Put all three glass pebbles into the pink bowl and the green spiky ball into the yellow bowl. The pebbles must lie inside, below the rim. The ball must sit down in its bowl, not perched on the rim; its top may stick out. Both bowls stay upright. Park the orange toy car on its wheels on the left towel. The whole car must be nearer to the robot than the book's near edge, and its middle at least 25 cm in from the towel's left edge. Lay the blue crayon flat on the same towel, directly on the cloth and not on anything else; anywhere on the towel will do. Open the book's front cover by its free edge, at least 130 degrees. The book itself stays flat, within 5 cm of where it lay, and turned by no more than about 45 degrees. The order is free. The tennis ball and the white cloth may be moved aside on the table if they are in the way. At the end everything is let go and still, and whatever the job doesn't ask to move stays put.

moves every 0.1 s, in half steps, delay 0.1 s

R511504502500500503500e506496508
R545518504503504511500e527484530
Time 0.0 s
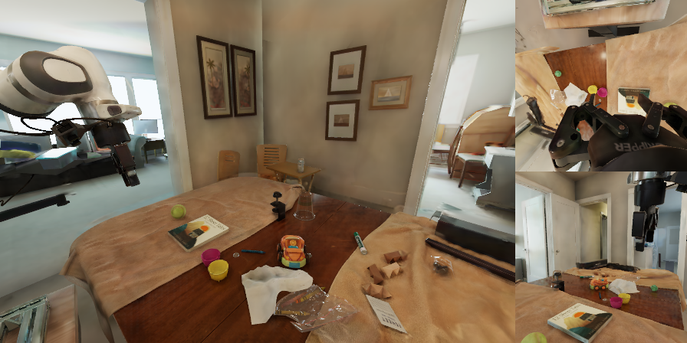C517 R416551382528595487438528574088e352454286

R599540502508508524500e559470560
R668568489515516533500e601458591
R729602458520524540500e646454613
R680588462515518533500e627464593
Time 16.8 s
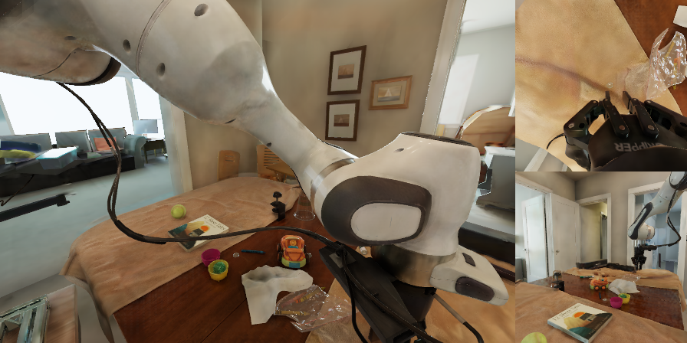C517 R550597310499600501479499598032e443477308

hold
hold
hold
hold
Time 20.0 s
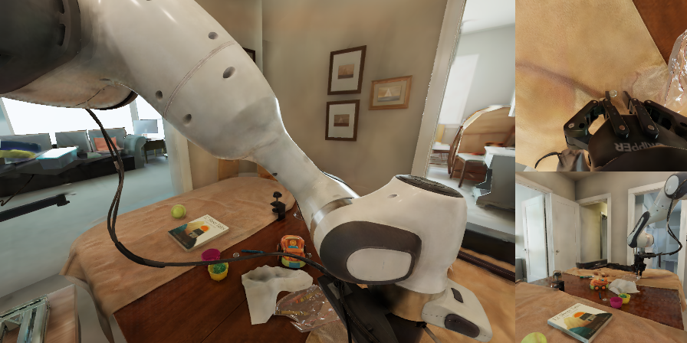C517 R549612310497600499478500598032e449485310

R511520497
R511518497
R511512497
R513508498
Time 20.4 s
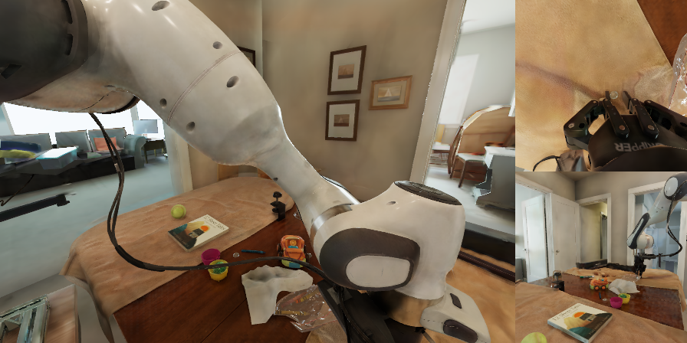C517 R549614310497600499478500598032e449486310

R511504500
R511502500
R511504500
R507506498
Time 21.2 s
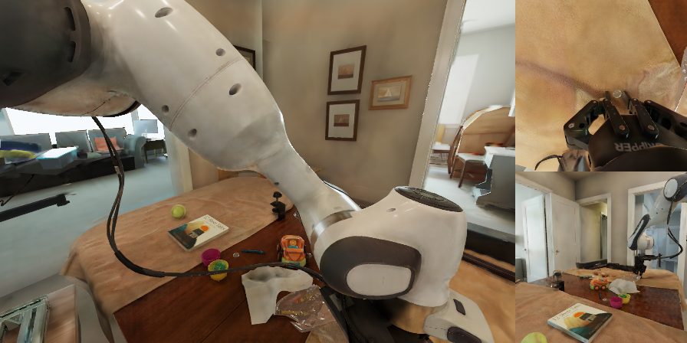C517 R551615308500600499478501598032e450487310

R499506507
R499506507
R499506507
R500506506
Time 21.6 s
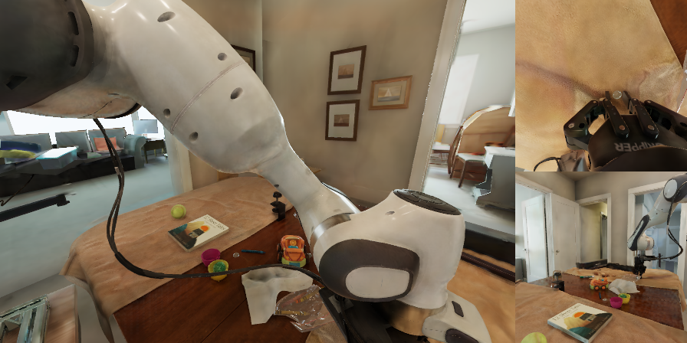C517 R551616309500600499478501598032e450487310

R500508506
R500508506
R500510506
R500512506
R500514506
R500516506
R500500500
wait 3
R500500503
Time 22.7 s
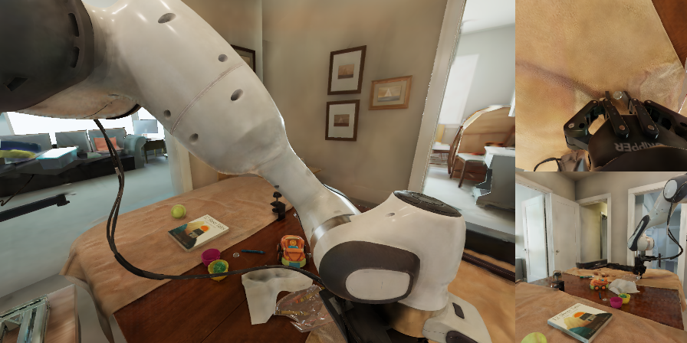C517 R551616308500600499478501598032e450487309

R499498504
R499498504500500500467
R499498504499500501467
R497498503499500501470
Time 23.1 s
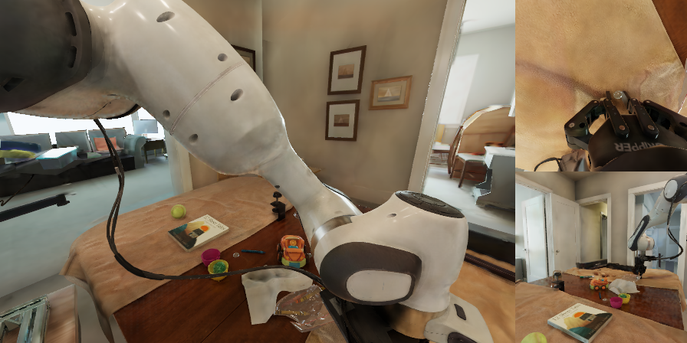C517 R551616308500600500479500598025e450487309

R497500503499500501480
R497500500499500501482
R497500500499500501482
R496500499499500501482
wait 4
R496452499
R496404499
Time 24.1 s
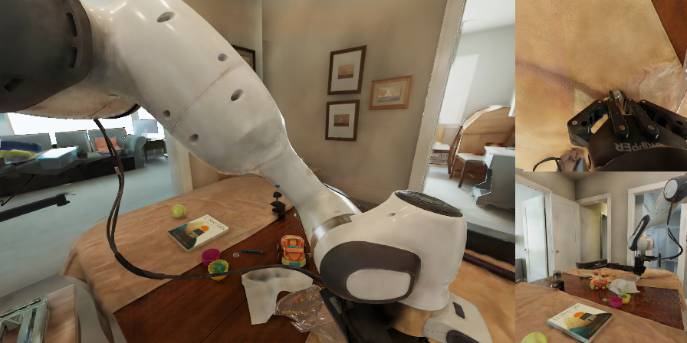C517 R551616309500600500478500598017e449486309

R496358499
R497326497
R493362496
R490412493
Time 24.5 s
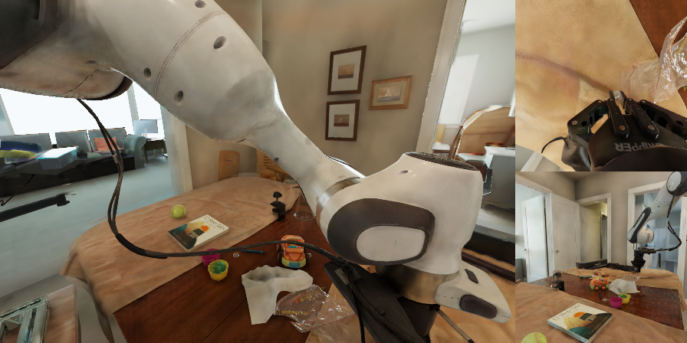C517 R552600310500600500477499597017e446481308

R487464491
R487496491
R488504489
R491498492
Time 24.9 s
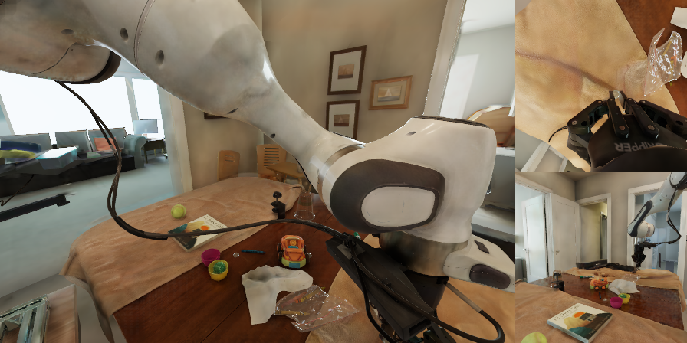C517 R551593309499600500477499597017e443477308

R498494496
R501492499
R501492501
R501492501
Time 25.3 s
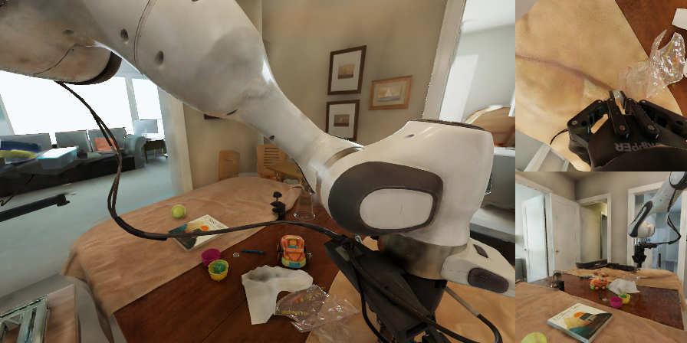C517 R551593309499600499479500598017e443477308

R500494500
hold
hold
hold
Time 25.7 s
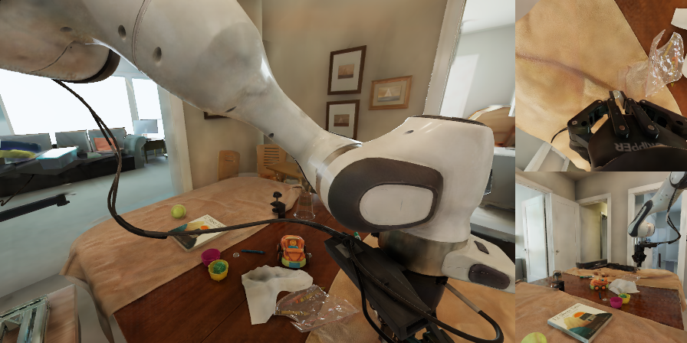C517 R551592309499600499479500598017e442476309

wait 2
R495502517e496496504
R476504562501494499490e485486516
R441508628501486499490e469470534
R398512699503478500490e445454550
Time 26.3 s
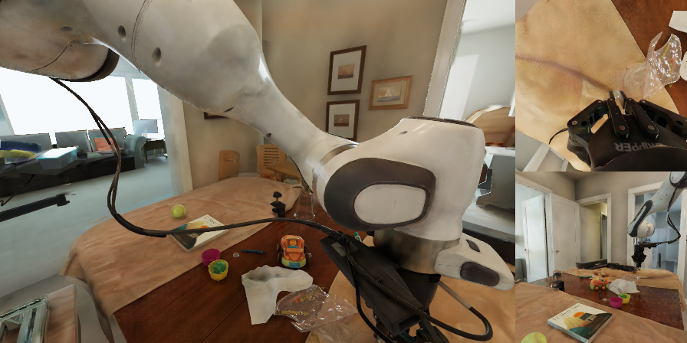C517 R549593312499600499477500597017e441475310

R347514754503470500490e423440560
R372508692503476500490e435450544
R336506692501472499490e420442540
R298506686503468497490e405438532
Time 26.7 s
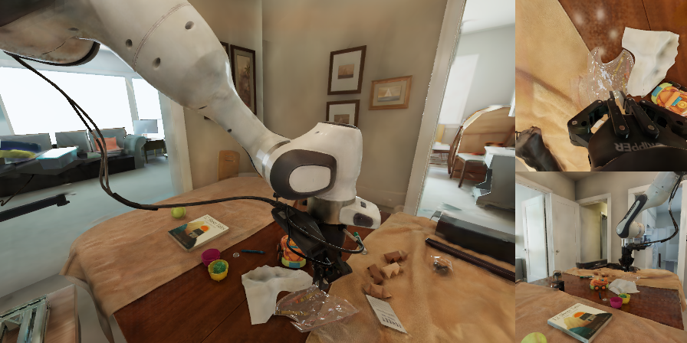C517 R531596346498600500464499593017e433469319

R340504632503476497490e424450517
R299504641503470497490e410446518
R274504629503466497490e401446510
R247506620501462496490e393446504
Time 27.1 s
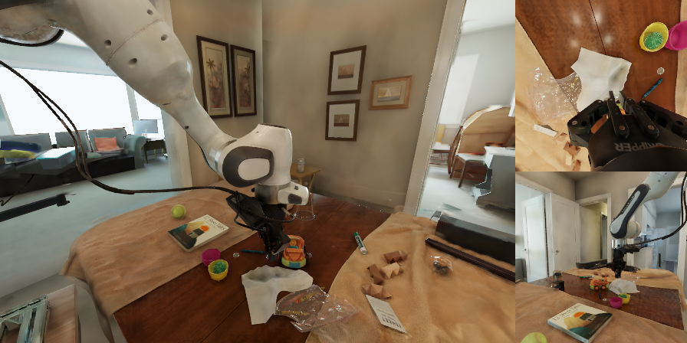C517 R503598371498600500450499586017e422462324

R312500580500474497490e416458499
R328498554501476496490e423464492
R365494528501480496490e436470487
R400496517501484496490e450478486
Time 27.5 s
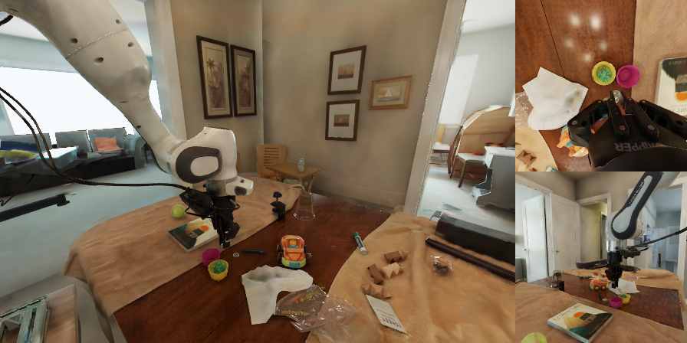C517 R471600386498600499436499577017e410457326

R440494509501490496490e468486490
R476492508503496497490
R500492506
R510492507
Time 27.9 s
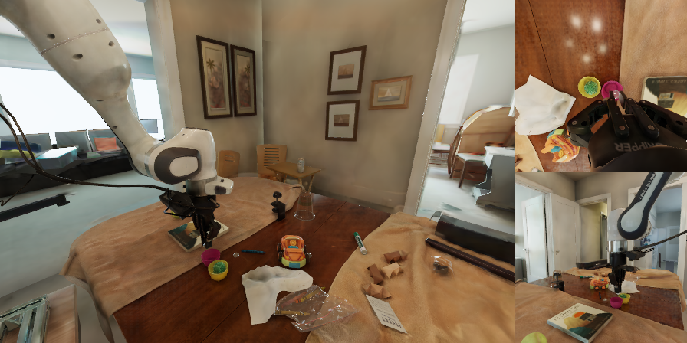C517 R459600386498600498431500573017e404454324

R512494508
R512494511
R510494509
R507496507
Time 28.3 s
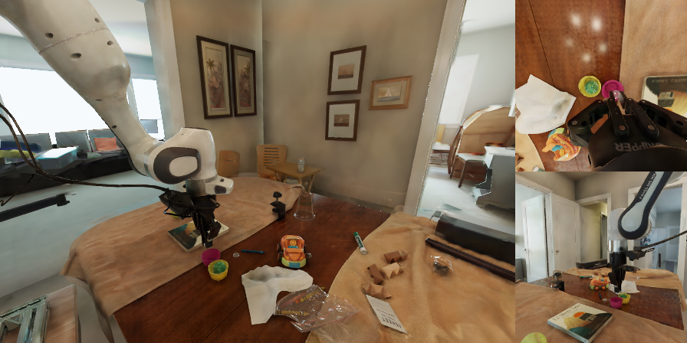C517 R460600387499600499432500573017e404454324

R505496507
R503498506
R503500506
hold
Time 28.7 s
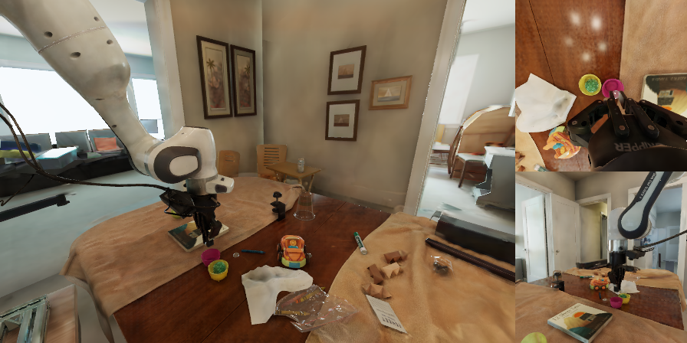C517 R461599387500600500432500573017e404454324

hold
hold
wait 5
R501532501
R503558503
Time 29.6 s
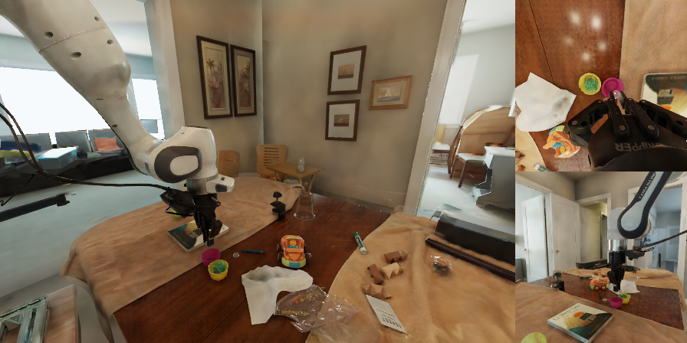C517 R461599388500600500432500573017e405454324

R504576504
R509566505
R510550504
R513532504
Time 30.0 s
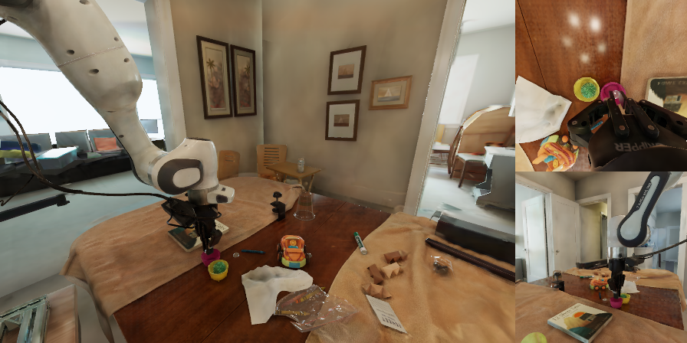C517 R460609388497600499431499573017e410458328

R514516502501502496514
R513506501501502493506
R511502500500502494506
R510500498
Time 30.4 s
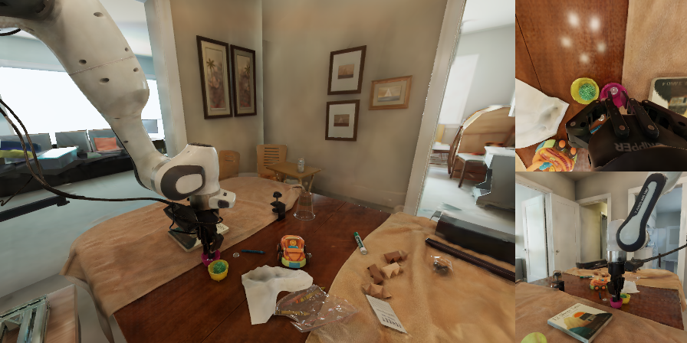C517 R460611388497600499432499573024e412459330

R508500500
R507500498
R506500500
hold
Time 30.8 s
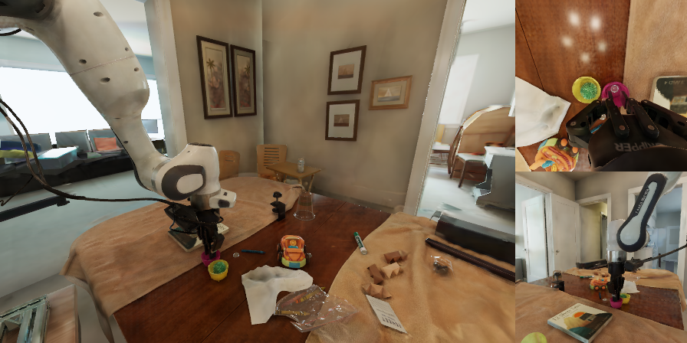C517 R461611388499600499432500573023e412459330

hold
hold
hold
R499482499
